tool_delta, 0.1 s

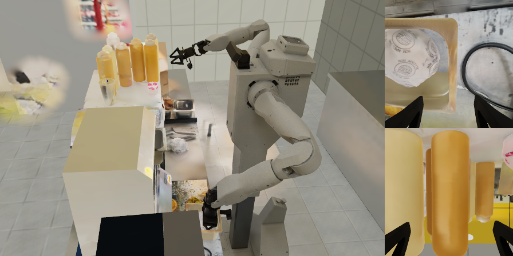R -129 853 2022, -93 35 -10, 10 0 -99, 89. L 74 1300 1087, -10 98 14, -2 14 -99, 55. Camera 1467, 0 56 83, 100 0 0

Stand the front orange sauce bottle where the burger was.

R494499513500499500501 L500500500500500500501
